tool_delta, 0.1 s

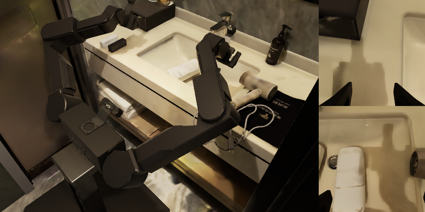R 272 634 900, 45 75 49, 74 0 -67, 99. L -125 642 1204, 45 64 62, 81 0 -58, 46. Base. Camera 760, 0 71 70, 100 0 0

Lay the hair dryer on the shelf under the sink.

R500500500500500500501 L500500500500500500501 B503505489
